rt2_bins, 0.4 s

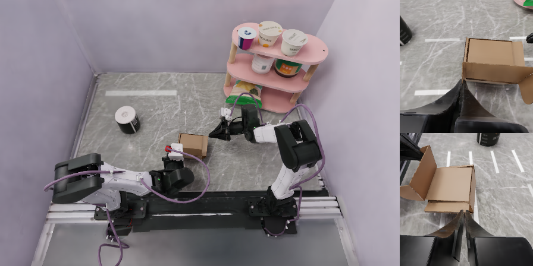R 302 -64 104, 3 98 -21, 100 -3 0, 6. L 202 87 106, 97 -4 -25, -4 -100 0, 1. Camera -187 17 949, 51 -3 -86, -2 -100 3

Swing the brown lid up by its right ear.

0 128 128 128 128 128 128 238 128 128 128 128 128 128 255
